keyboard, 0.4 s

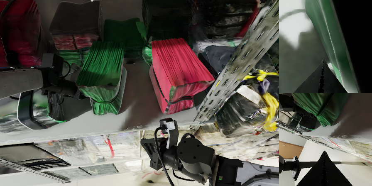R 16 496 157, -76 43 50, 64 64 42, 0. L -205 557 389, 57 77 30, 80 -42 -43, 0. Camera 574, 0 82 58, 100 -1 0

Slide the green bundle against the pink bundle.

L> d39 f5 s22 k2 e4 l5
